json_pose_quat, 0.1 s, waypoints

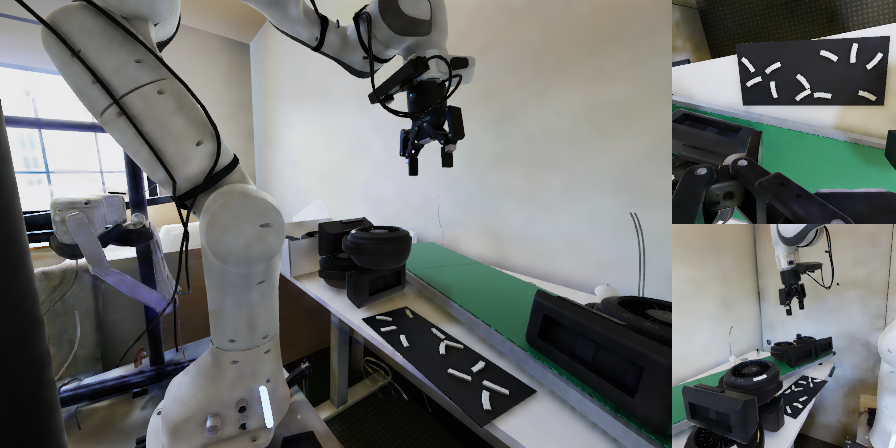R 359 -48 379, -4 -18 -98, 9 98 -18, 89. Camera -75 -438 381, 48 85 -20, 87 -49 1
{"arm": {"position": [0.359, -0.048, 0.379], "rotation": [0.017, -0.047, -0.995, 0.092], "gripper": 0.089}}

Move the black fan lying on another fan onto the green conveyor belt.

{"arm": {"position": [0.384, -0.005, 0.370]}}
